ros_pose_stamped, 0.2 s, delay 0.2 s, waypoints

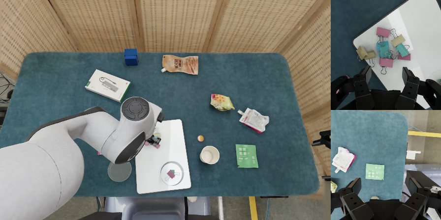R 299 -485 302, 0 0 -100, -100 -8 0, 85. L 392 44 90, 0 0 -100, -45 -89 0, 57. Camera 218 -25 869, 36 -1 -93, 3 -100 2
right_pose: {position: {x: 0.2987, y: -0.4855, z: 0.3024}, orientation: {x: -0.735, y: 0.678, z: 0.002, w: 0.001}}
right_gripper: {position: 0.0850}
left_pose: {position: {x: 0.3919, y: 0.0443, z: 0.0902}, orientation: {x: -0.973, y: 0.229, z: 0.002, w: 0.001}}
left_gripper: {position: 0.0567}

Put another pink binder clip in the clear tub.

right_pose: {position: {x: 0.2987, y: -0.4859, z: 0.3022}, orientation: {x: -0.735, y: 0.678, z: 0.001, w: -0.001}}
left_pose: {position: {x: 0.3922, y: 0.0460, z: 0.0440}, orientation: {x: -0.959, y: 0.282, z: 0.005, w: -0.015}}
left_gripper: {position: 0.0568}
